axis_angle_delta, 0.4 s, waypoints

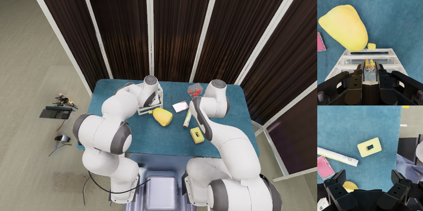R 327 -247 301, 0 0 -100, -100 1 0, 85. L 481 95 217, 19 4 -98, -34 94 -2, 18. Camera -197 24 1241, 54 1 -84, 3 -100 1

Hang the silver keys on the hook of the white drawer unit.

left position: 1.4 1.3 0.4; rotation: 0.98 0.01 0.22 1.5; gripper: 0.0
